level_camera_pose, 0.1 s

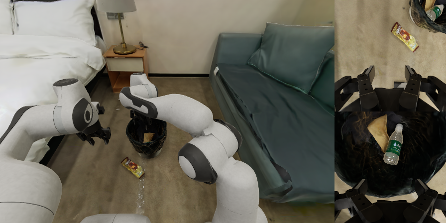R -147 656 563, -3 98 -20, 86 -7 -50, 85. L -311 561 376, 0 100 1, 99 0 10, 55. Camera 980, 2 68 73, 100 -2 0
R463664391497598480586493450085 L422640344500600501599500510055

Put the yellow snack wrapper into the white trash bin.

R465664379492599487597505475085 L422640344500600501600500510055
